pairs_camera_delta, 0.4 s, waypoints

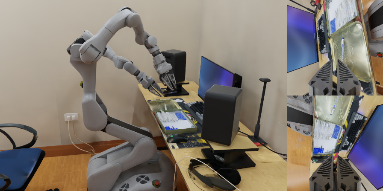R 197 -52 1825, 46 89 2, 84 -44 31, 13. L 136 -9 2129, 74 64 19, -67 70 26, 15. Camera 823, 0 -94 -34

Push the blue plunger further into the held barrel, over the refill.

done
